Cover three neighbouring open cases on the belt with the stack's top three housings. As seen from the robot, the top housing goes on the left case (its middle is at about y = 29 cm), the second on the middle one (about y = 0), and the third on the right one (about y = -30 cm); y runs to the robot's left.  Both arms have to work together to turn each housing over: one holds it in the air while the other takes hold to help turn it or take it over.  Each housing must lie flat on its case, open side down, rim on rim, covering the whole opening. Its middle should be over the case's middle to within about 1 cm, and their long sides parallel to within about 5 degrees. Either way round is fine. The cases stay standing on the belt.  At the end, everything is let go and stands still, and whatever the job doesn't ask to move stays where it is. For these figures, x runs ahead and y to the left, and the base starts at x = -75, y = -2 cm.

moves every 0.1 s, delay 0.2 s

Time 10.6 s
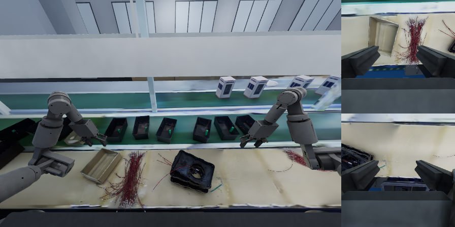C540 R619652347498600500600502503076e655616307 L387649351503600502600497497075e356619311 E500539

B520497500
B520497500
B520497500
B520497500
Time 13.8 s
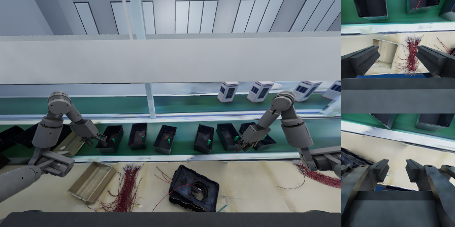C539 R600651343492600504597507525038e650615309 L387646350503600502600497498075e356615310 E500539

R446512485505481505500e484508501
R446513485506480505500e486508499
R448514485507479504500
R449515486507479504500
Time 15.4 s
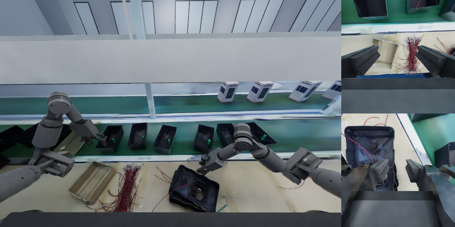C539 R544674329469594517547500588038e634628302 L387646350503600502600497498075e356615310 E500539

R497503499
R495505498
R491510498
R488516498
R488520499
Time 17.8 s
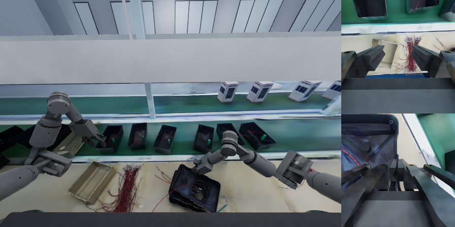C539 R535684330470594516547500588003e628631299 L387646350504600502600496498057e353613310 E500539

R485462517497520514498 L505499502500499498500e483488499
R484470518496523517498 L509499503501497496500e481487499
R483476521494524518498 L519497507502495491500
R481480522492523519498 L528495510502493488500
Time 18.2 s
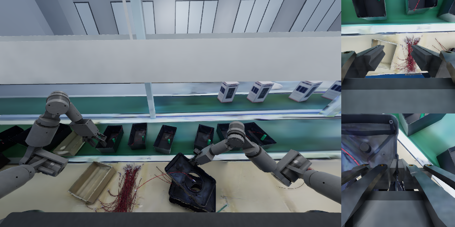C539 R529667338457588522569516570003e625632299 L388645351506600503600494500057e351612310 E500539

R479483524491522520498 L539493514501490483500
R479484525490522520498 L546492517501488479500
R478487527489521520498 L549491518501487477500
R475488528489519520498 L550491518500487476500
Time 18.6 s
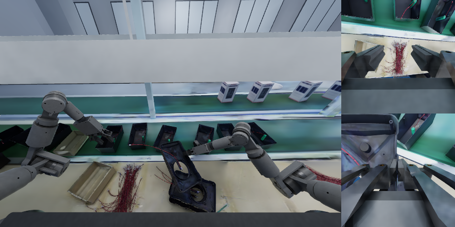C539 R520658348441575529579546539003e621636290 L404643357529595508594470513057e354615308 E500539

R474490530488518521498 L550491517499488476500
R473491531487517521498 L549491517498489475500
R472492531486516521498 L549491517497489474500
R472493532486515522498e467502488 L547491516496490474500
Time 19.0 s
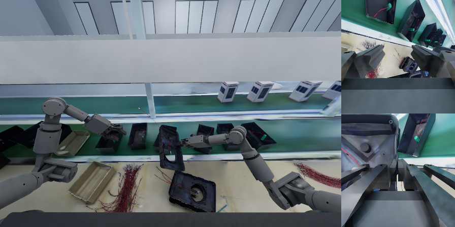C539 R509654362429561535567574507003e612639282 L425639365560579516573438529057e363624301 E500539

R471494533485514522498 L546490516495491474500
R470495533485513522498 L543491515494492474500
R471496533485511521498 L540492514493493474500
R472495533484510521498 L537492513493494474500
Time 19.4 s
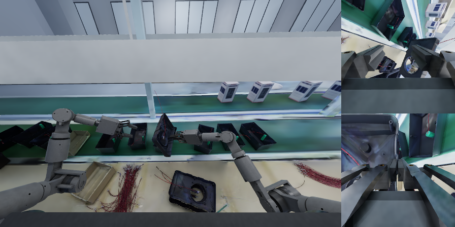C539 R497653376420545539538589476003e599639279 L444637373583552522540419543057e376633293 E500539

R475496530486508519498 L532492512494495478500
R477497525488506517498e486492516 L528494511494497482500
R482496520490504513498e493493516 L525495510497498488500
R487498517492503510498 L522496510498499494500
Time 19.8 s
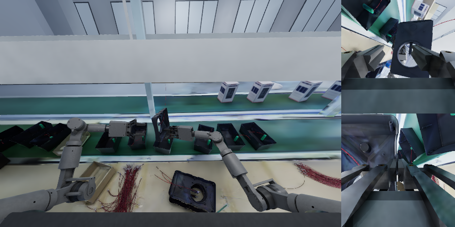C539 R486651389414529542507588454003e589636282 L459637377594526524510416553057e388638287 E500539

R491497511495502507498 L515496508499499497500
R495497506497501504498 L508495506e493499500
R498499503 L502496504e489499500
Re505500503 L498496503
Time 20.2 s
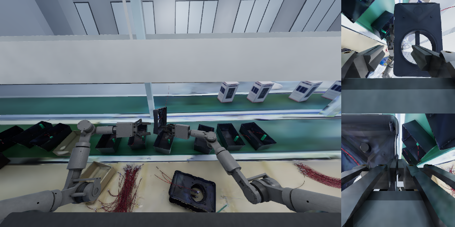C539 R482651394413524542497584446003e586634286 L467636379595520525504416554057e393638286 E500539

Re505501502 L498495503
L498495503
L498495503
L498495503
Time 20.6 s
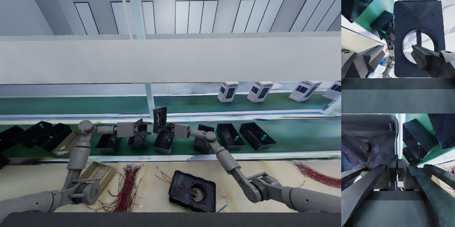C539 R481651394412524542497584446003e587634287 L467636379595520524504416554057e392638286 E500539

L499497502
L499498501
hold
hold
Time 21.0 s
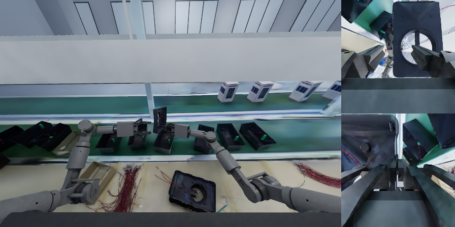C539 R481651394412524542497584446003e587634287 L466635380595520525503416554057e391638286 E500539

hold
L503501500
L507502501
L513504502499500499500
L519505503
L520504504e502498503
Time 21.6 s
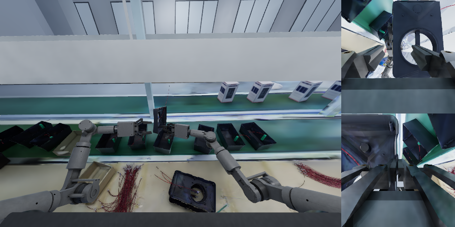C539 R481651394412524542497584446003e587634287 L469636380595519525502416555057e392638286 E500539

L520503504500501499500e500498504
L516502503
L512502503
L509501502500500500460
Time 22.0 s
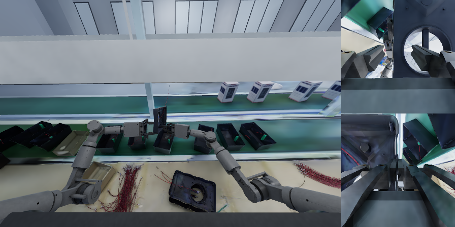C539 R481651394412524542497584446003e587634287 L477638382595518524502417555057e394638287 E500539

L505501501500500500460
L502500501500500500460e492500500
L501500500500500500470e491500500
L500500500500500500470
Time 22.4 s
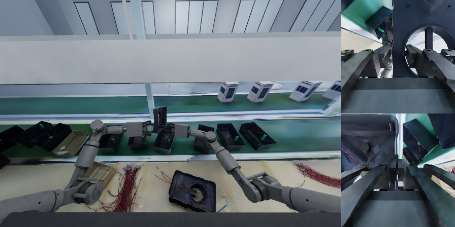C539 R482651395413524543496584446003e587634287 L480639383595518524502416555031e395637288 E500539

L500500500500500500470
hold
R500500500500500500538
R500500500500500500538
R505498498500500500531
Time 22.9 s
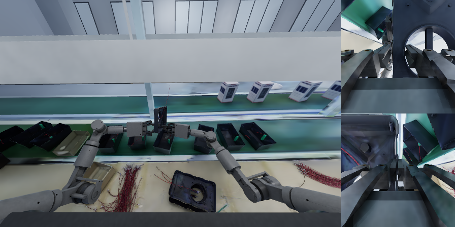C539 R482651395413524543496584446009e587634287 L480639383595518524502417555031e394637288 E500539

R509497496500500500511
R518495490 L496501502501499502490e488499501
R528496484e529511485 L492502504502499504490e484499501
R533502474506497492500e538512483 L481506507505498509490
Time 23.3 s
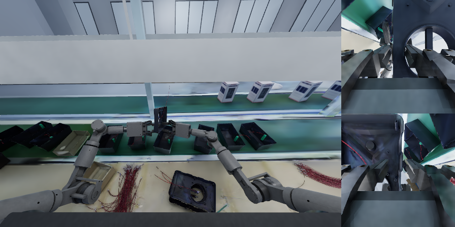C539 R486648393412522543495584446039e591636285 L479639383595519525503417555031e392637288 E500539

R535507467513495485500 L473508511507497512490
R531511468516492480500 L464511516509497517490
R526512471518489476500 L457513518511497521490
R525512473519488476500 L453515520511498523490
